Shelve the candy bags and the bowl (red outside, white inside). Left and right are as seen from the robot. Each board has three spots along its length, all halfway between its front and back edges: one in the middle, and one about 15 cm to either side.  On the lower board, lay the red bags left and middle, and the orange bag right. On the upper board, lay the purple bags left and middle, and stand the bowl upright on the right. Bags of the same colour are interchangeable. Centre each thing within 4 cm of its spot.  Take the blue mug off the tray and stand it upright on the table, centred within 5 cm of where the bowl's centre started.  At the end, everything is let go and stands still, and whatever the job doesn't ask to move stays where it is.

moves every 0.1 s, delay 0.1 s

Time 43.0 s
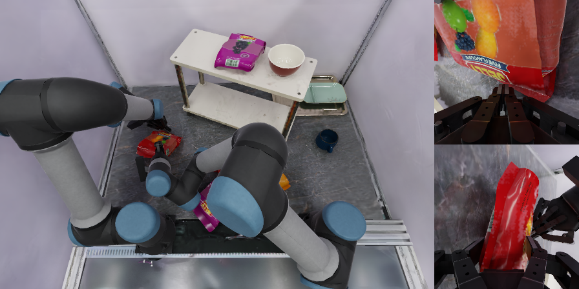C560 R430719371478564574492423564049 L433729403562577484425564518001

R500492501500500500460 L489480503
R500485499500500501460 L487462500
R500478497501500501460 L489451496
R500471495501500501460 L492443493
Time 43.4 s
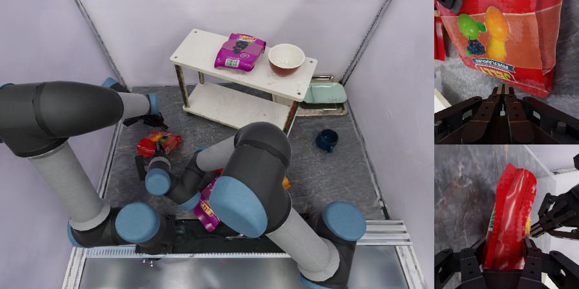C560 R430717371478564574492423564042 L430721403562577483425564518001

R501470494500500500460 L492442492
R501471494500500500461 L494452494
R501475494500500500463 L495461496
R500483496501500501464 L497479500
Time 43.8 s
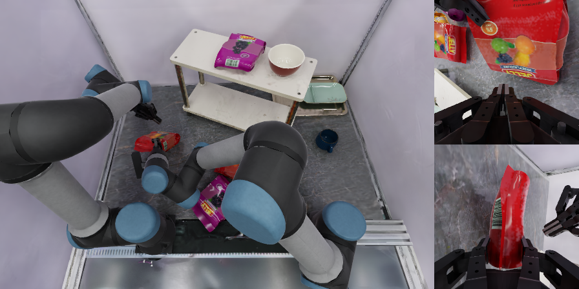C560 R430708370479564574492423564036 L428703399562577483425564518001

R499490497500500501465 L497489502
R499495499501500501465 L498497503
R499496499 L498497503
R499495499 L498497503
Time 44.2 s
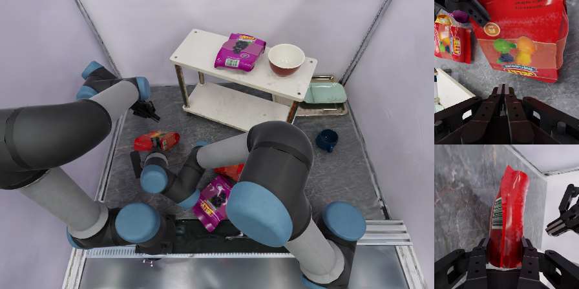C560 R431705369479564574492423564035 L428700398562577483425564518001

R499496499 L498497503
R499497500 L499498502
R499498500 L499499502
R499498500
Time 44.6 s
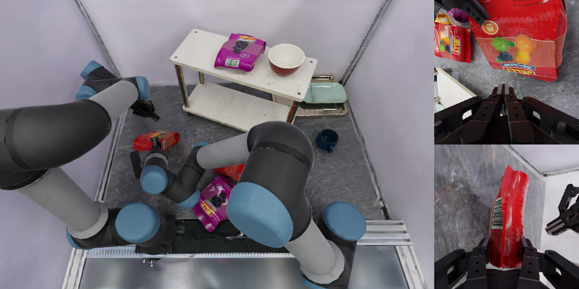C560 R430705369478563574492423563035 L427699399562577484425564518001

hold
hold
hold
L501500500501500502514
L502500500501500505513
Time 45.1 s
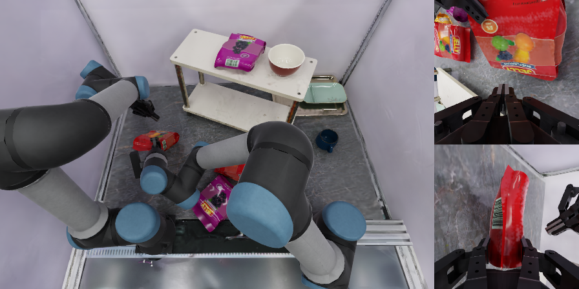C560 R430705369478563574492423563035 L427699399562577484425564519002

L502501500501500506527
L501501500500501506515
L500501499500501505528
L500501499500501505515
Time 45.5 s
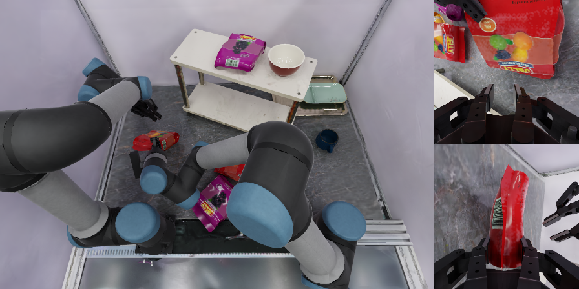C560 R430704369478563575492423563035 L427699400556581485421558520030

L499501500501500504527
L498501500501499503515
L497501499501499502528
L497501499500499502516
